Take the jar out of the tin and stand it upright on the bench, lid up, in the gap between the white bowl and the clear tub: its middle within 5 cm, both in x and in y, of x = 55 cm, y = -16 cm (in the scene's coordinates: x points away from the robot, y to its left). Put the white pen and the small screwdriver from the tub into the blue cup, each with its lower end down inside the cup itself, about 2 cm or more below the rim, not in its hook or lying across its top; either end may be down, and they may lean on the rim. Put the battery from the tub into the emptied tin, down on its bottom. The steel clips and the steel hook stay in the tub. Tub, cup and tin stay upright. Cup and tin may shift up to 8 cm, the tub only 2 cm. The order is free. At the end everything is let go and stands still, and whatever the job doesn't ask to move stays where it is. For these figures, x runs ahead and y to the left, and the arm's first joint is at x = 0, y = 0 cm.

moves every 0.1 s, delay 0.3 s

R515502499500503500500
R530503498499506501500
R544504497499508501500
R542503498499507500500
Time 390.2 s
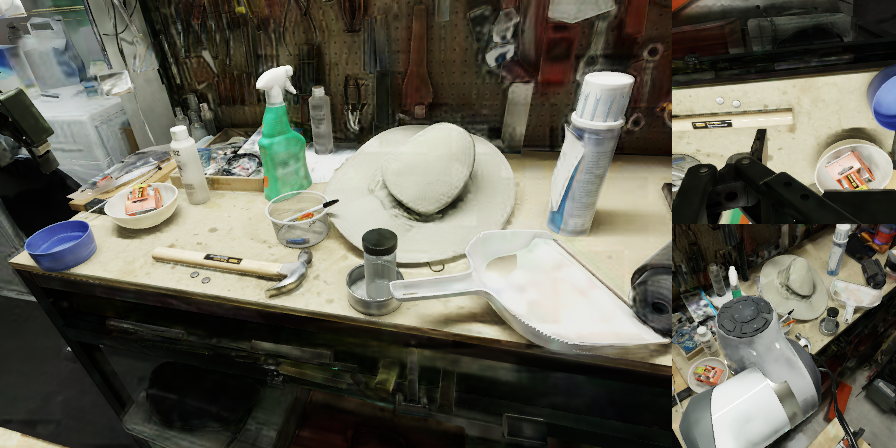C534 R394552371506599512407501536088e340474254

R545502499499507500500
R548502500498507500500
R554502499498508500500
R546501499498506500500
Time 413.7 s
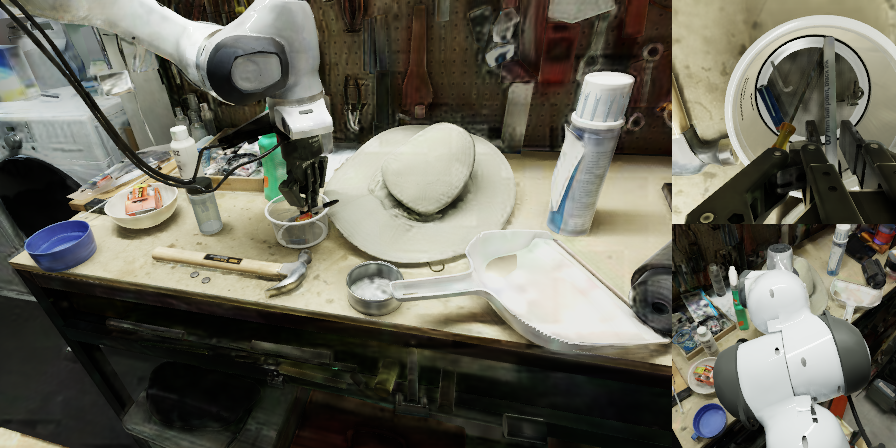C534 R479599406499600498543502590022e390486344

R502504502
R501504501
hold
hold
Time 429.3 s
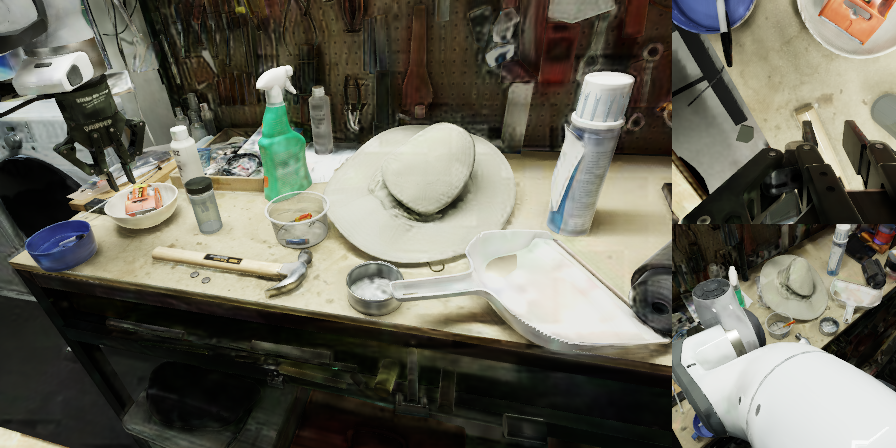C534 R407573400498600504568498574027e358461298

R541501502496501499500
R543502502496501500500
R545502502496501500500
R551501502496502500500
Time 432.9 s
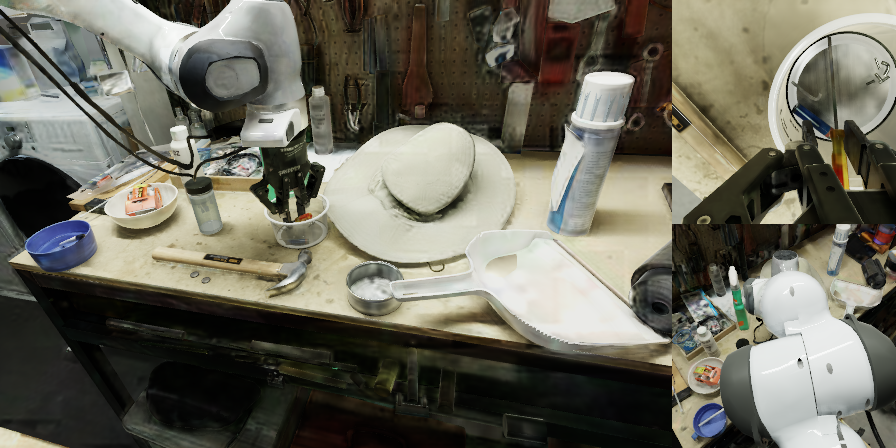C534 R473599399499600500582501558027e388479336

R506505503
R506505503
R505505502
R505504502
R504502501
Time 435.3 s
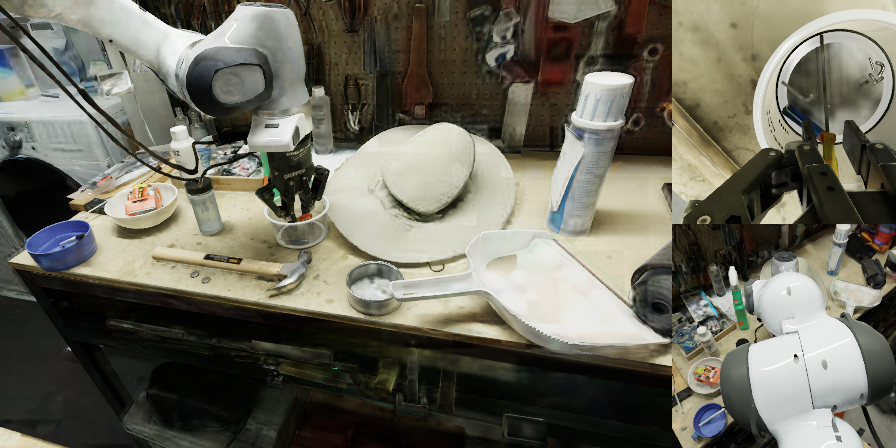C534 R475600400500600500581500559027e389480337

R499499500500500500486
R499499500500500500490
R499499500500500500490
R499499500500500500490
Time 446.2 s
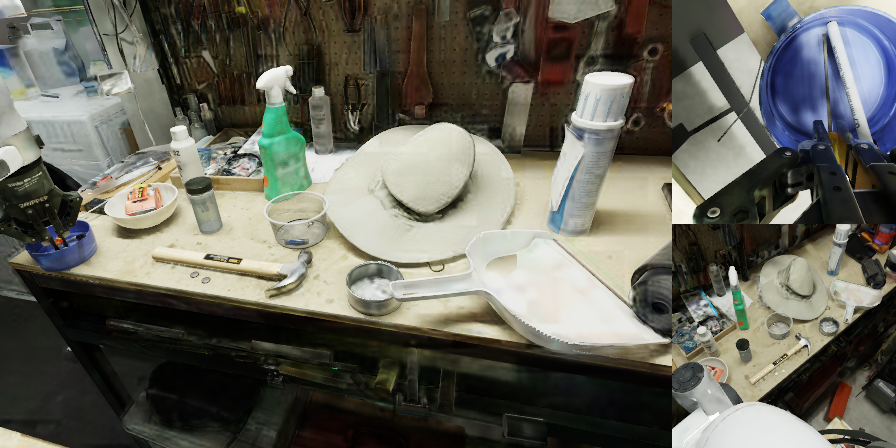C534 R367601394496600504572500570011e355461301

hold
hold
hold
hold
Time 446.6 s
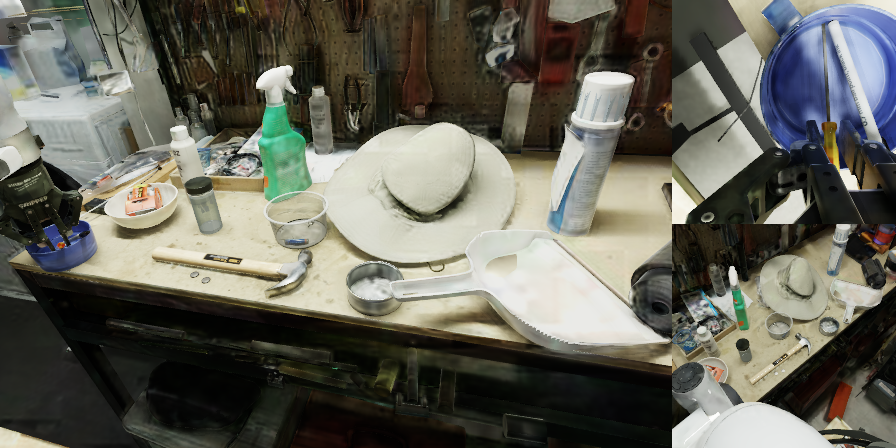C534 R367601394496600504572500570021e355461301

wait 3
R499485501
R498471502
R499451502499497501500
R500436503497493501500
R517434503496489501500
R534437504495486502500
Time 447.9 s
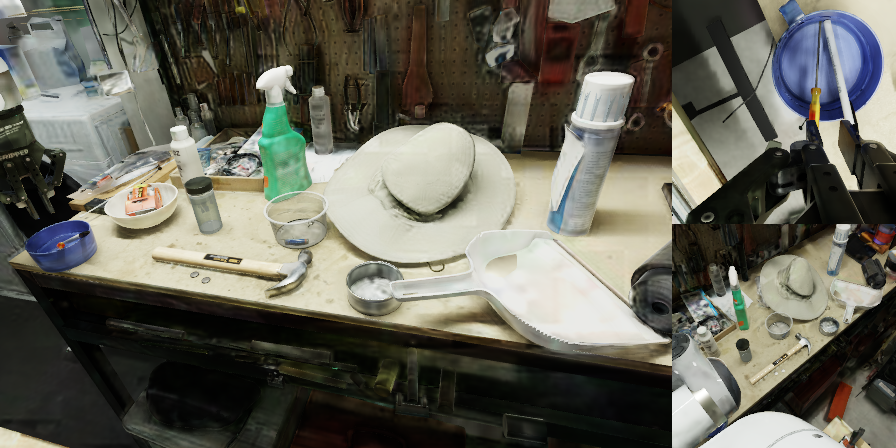C534 R372576393493600499562505579021e352462288

R544505509494493499500
R547505510494493499500
R553505510494492499500
R546504510495494499500
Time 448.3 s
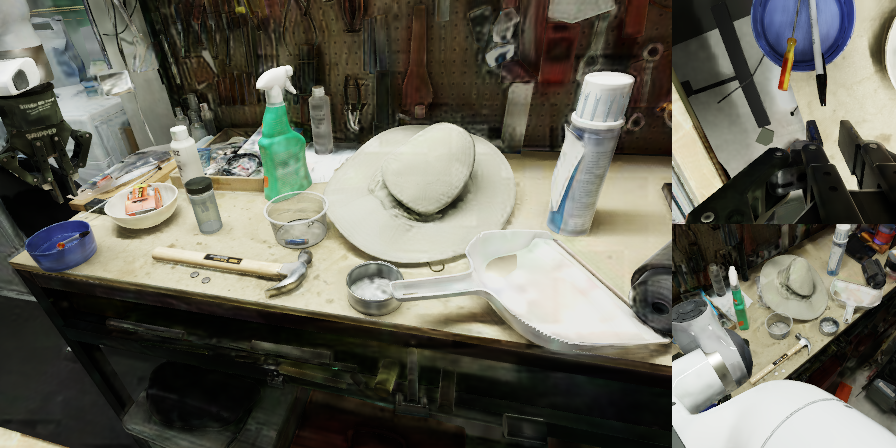C534 R385573392492600496555508583021e354461290

R547505510494494499492
R549505509494493499492
R555505509494493499494
R547505508494494499500
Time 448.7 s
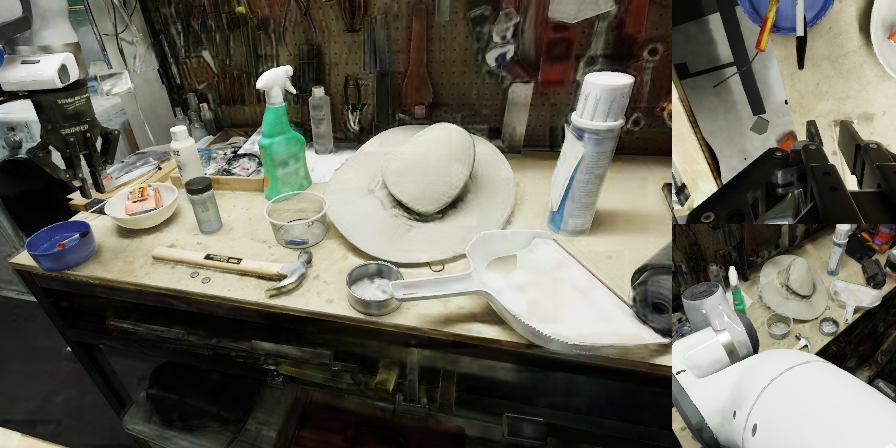C534 R396573393492599493550511586020e357461296

R549505508494494499500
R551506508494493498500
R556505508493492498500
R548506507494494498500
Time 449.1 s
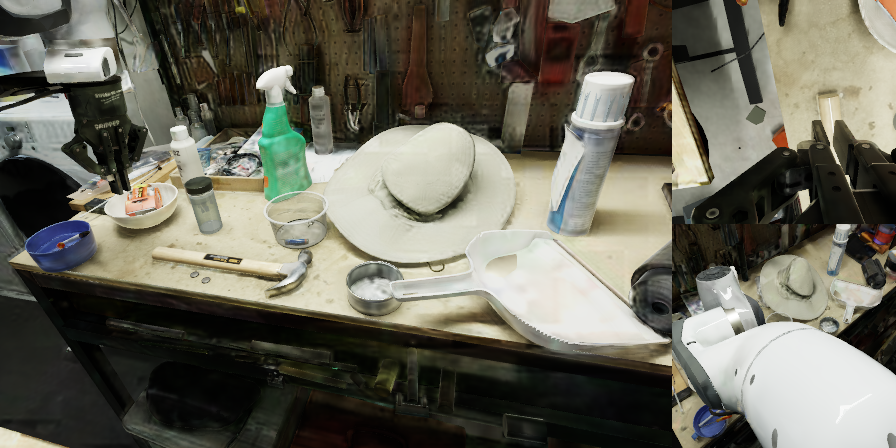C534 R408573394491599489544513589013e361461303

R549506508493494498500
R552507508493493498500
R557506508493492498500
R549507507494494498500
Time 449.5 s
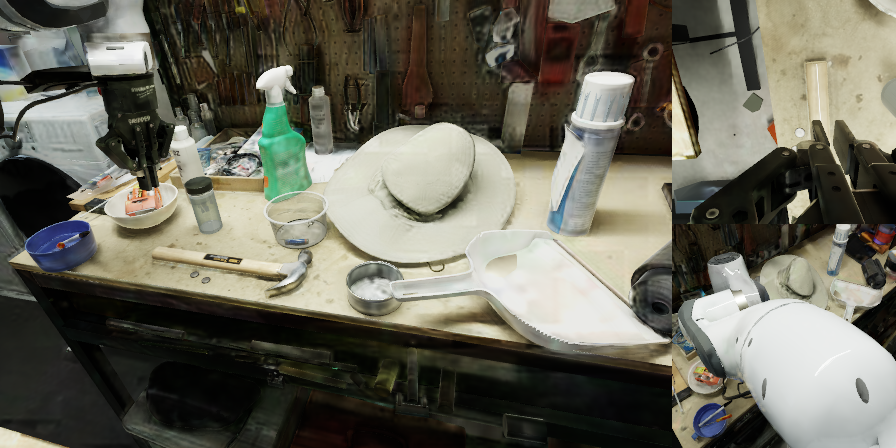C534 R420572394491599486538516591013e365463309

R551507507493494498500
R553507507493493498500
R558507507493492498500
R550507506493494498500
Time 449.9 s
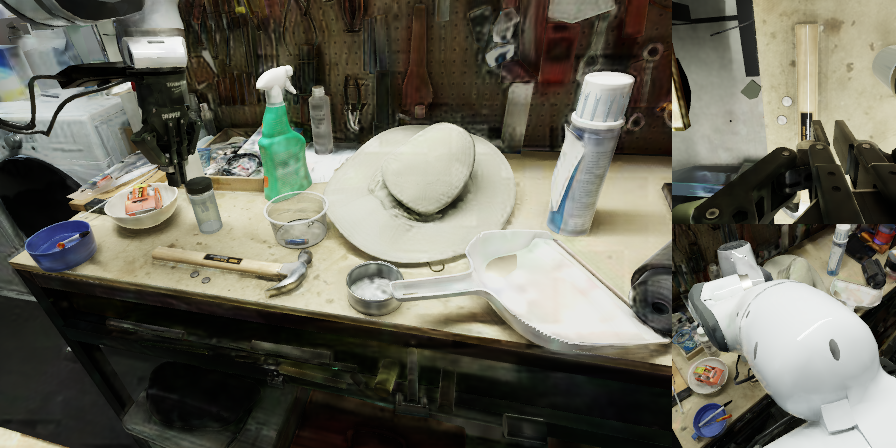C534 R431572395492598483531519593013e369465316

R552508506493494498500
R554508507492493498500
R559508507492492498500
R550508507493494498500
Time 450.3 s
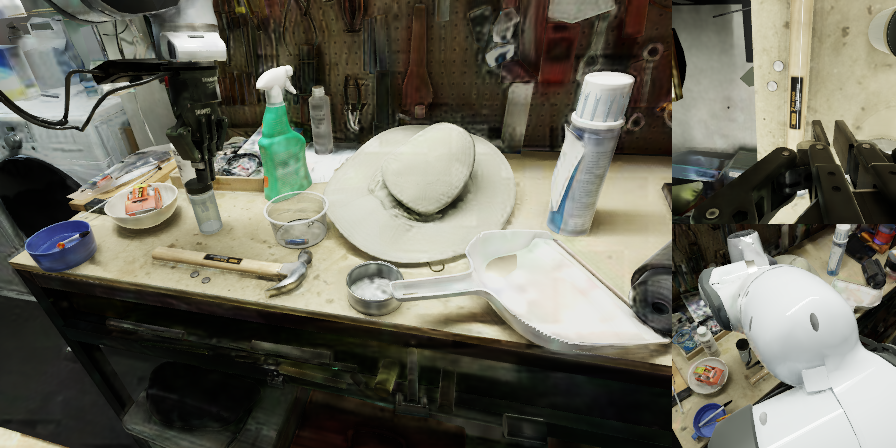C534 R443572396492598480525521594013e374468323

R550516507492493498500
R550522508492492498500
R552526508492491498500
R546525507492492497500
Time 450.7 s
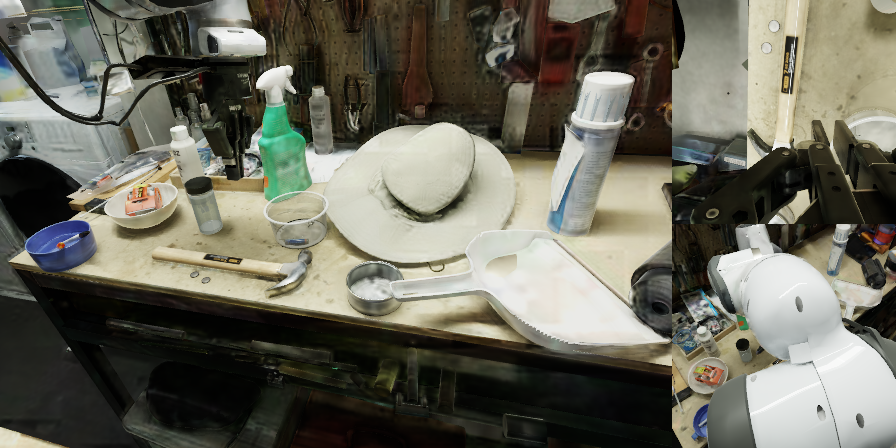C534 R455572396493597477518524595013e380472330

R538528506492493497500
R529529506493494497500
R524528506493494497500
R521525505494495497500
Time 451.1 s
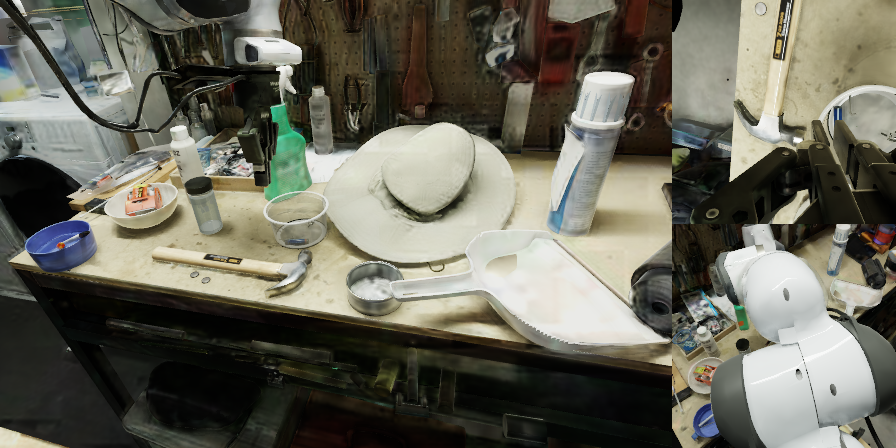C534 R465578398494596473511527596013e385478336

R520523505494496496500
R519520504495496496500
R519518504495496496500
R519517504496497496500
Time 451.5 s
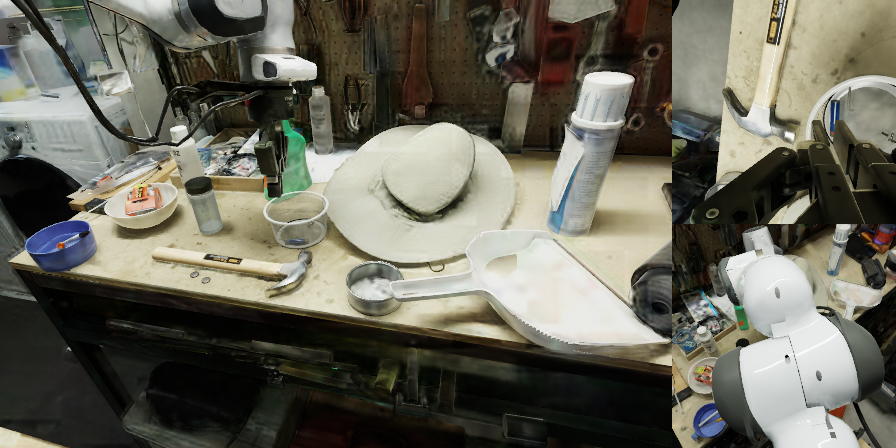C534 R468583398494595470507530595013e388482340

R518517504496497496500
R518518504496497496500
R517516504496497496500
R516514504497497495500
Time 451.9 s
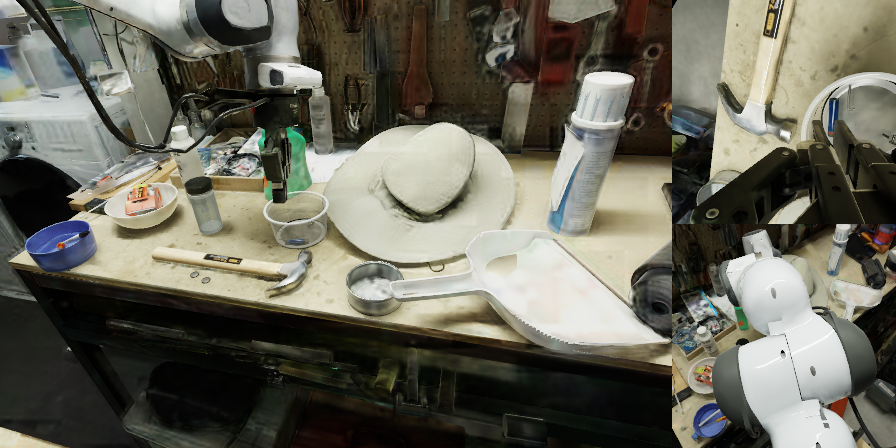C534 R469586399494595468504532595013e389484342

R515511503497498495500
R514510503497498495500
R514509504498498495500
R514509504498498495500
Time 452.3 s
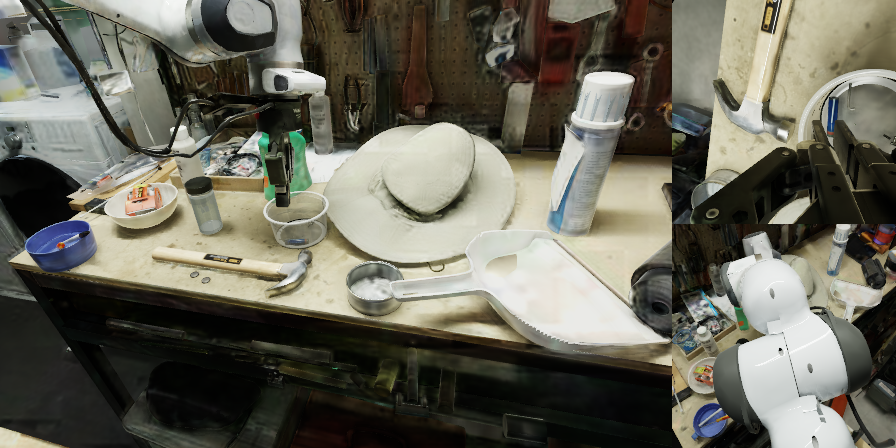C534 R470588399494594468503533594013e390485343

R512509504498499496500
R508508503498500497500
R505504503
R502501502
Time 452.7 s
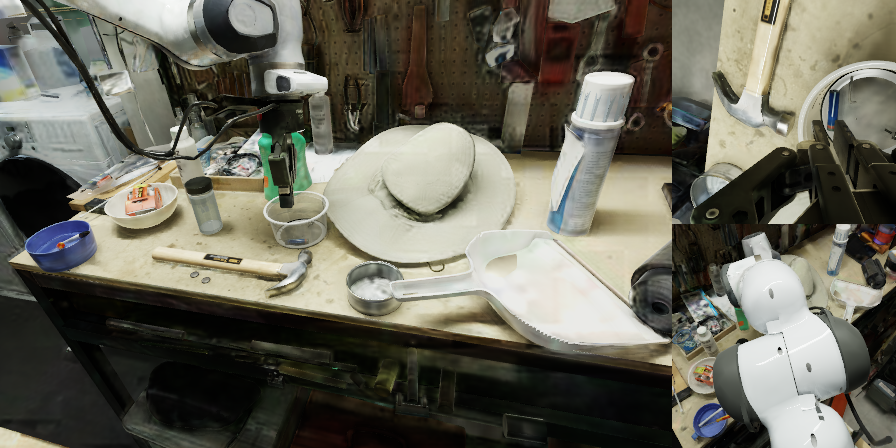C534 R472589399497594466502534594013e390486344

hold
R499497500
R498498499
R498499498
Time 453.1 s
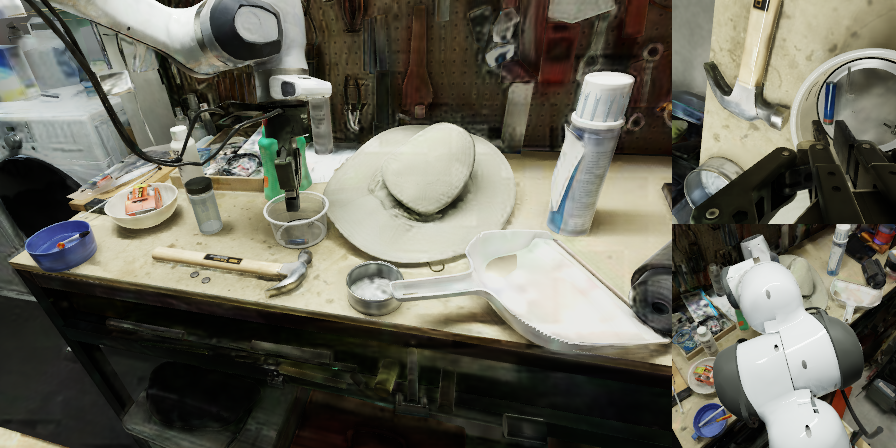C534 R474591400499594465503535594013e391488345

R497499498
R497499498
R497499498
R497499498
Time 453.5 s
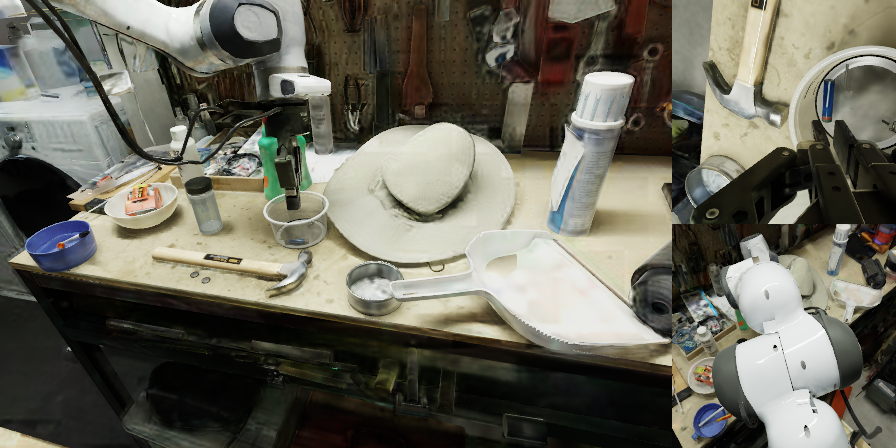C534 R474590400499594465504535594013e391488346

R497499498
R497499498
R497499498
R497499498
R498499498
R498499498
R498499499
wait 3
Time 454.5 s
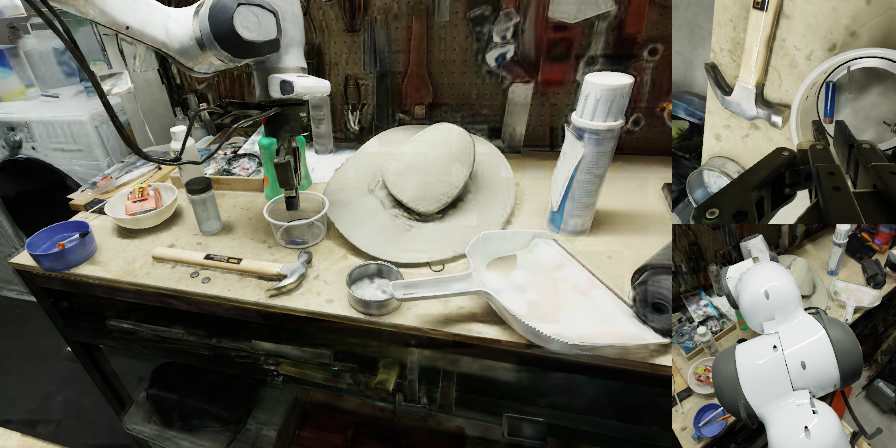C534 R473590400499594465504535594013e391488345

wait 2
R501511500
R501521499
R501530500
R504535502
R505531504
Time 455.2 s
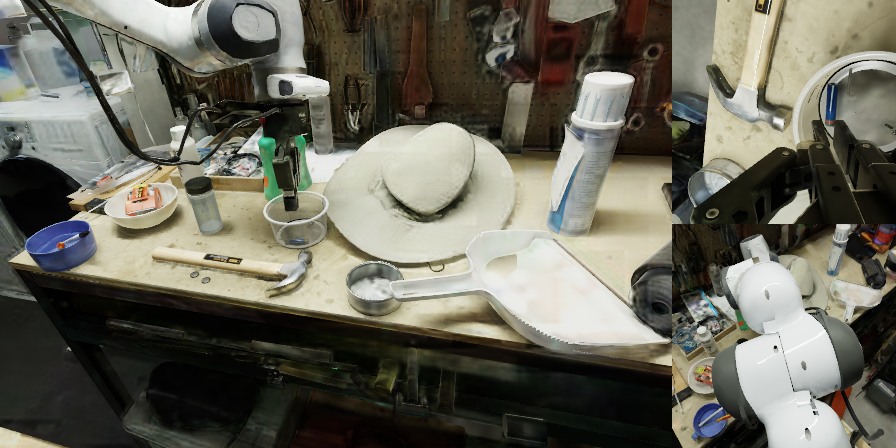C534 R472591399498593464503536593013e391488346

R506527505
R506523505
R506520505
R506518504
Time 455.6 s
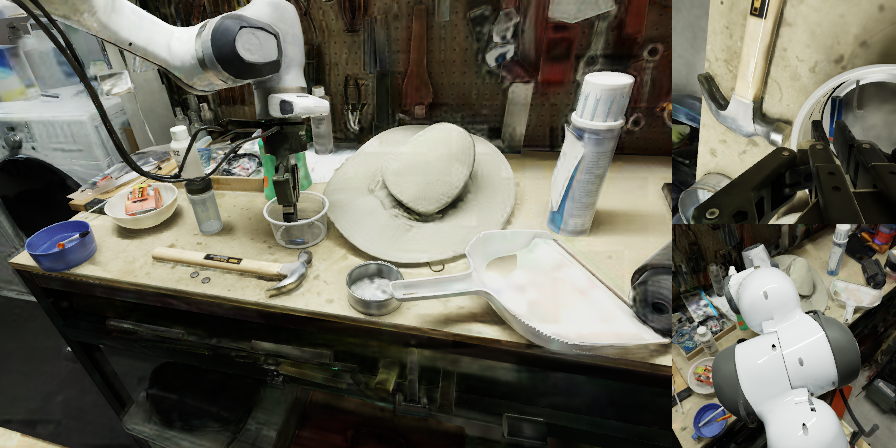C534 R472599397498593463503537593013e391489347

R506515504
R506514504
R506513503
R506514503
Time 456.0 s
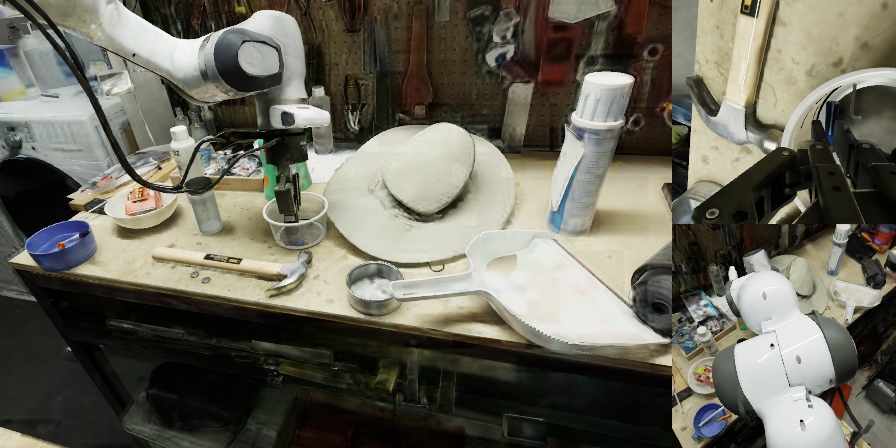C534 R472602397498593463503537593013e392490347

R507515503
R507515503
R507516504
R507513504
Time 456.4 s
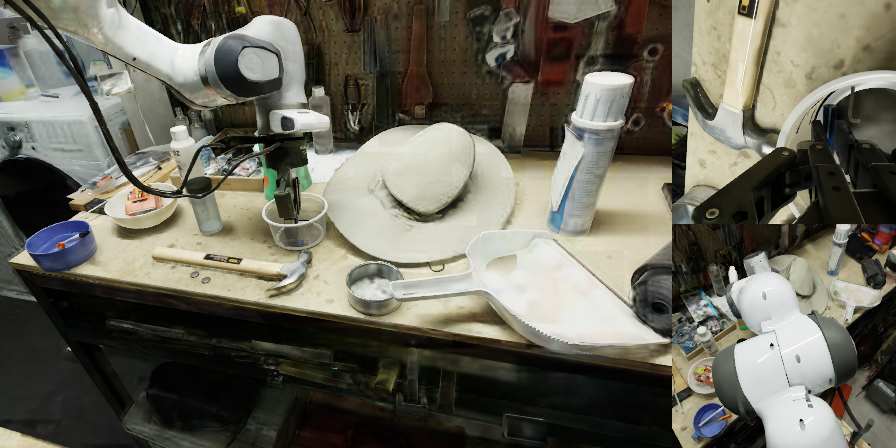C534 R471604397498593463503537593013e392490347

R507511504
R508509505
R508508505
R508508505
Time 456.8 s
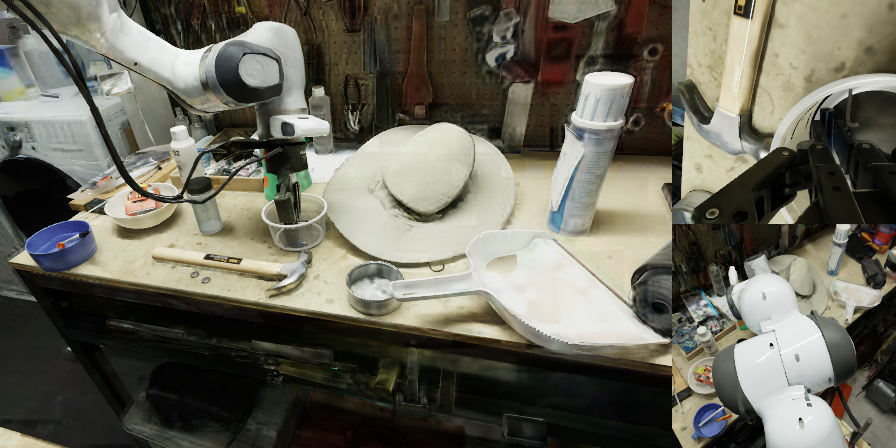C534 R471606396498593463503537593013e392491348

R508508505
R506508504
R504506504
R503504504
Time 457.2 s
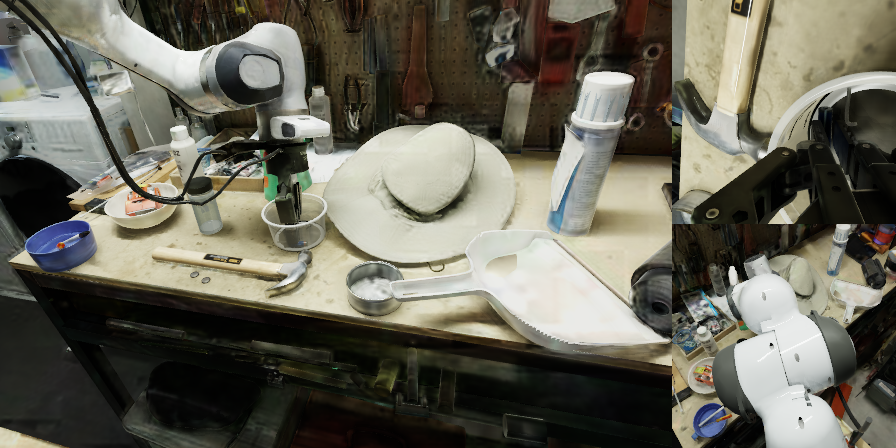C534 R472606396499593464503536593013e392491348

R502503504
R501503503
R501503503
R500503502
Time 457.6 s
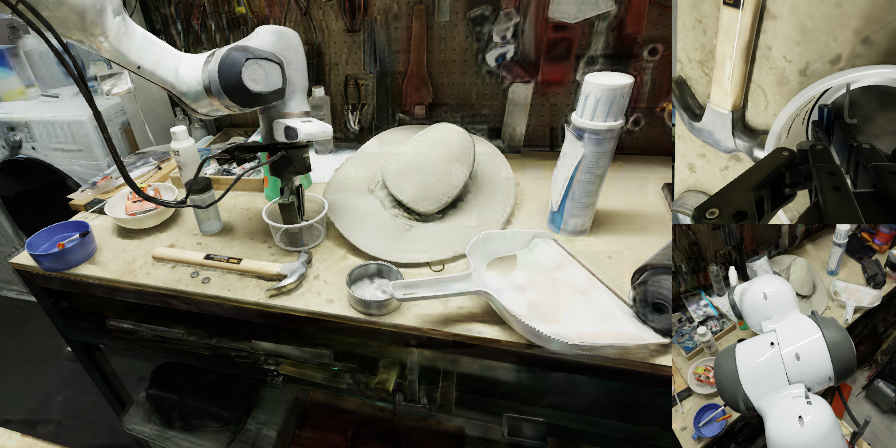C534 R473607397499594465504535594013e393492348

R500503501
R499503501
R499503501
R499503499
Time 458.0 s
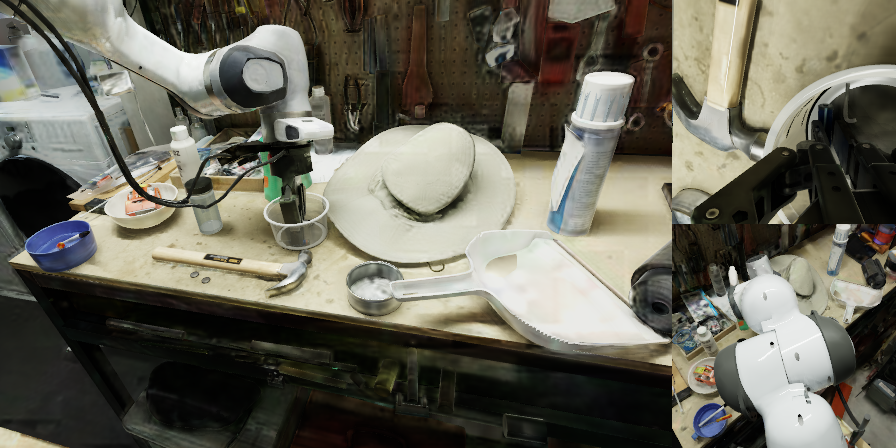C534 R473607397499594465504535594013e393492348

R499503497
R499503497
R499503497
R499503497
R499503497
R499503497
R499503497
R499503497
R499503497
R499503497500499501488
R499503497500499501488
R499503497500499501490
R498502497500499501491
R498502497500499501491
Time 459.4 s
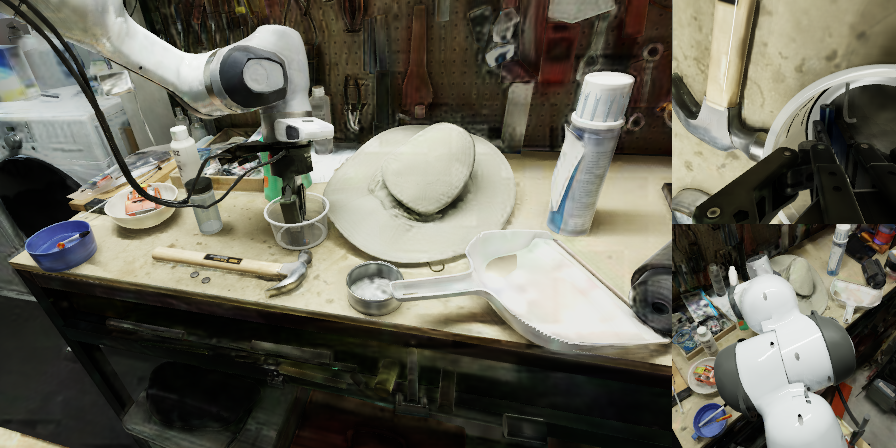C534 R474607397499594465504535594010e393492348

R498502497500499501491
R498502497
R498502497
R498502497
R498502497
R498500498
R499498499
R499495501
R499493502
R499491503
R499488505
R498481506
R498473507
R497459505
R495448502
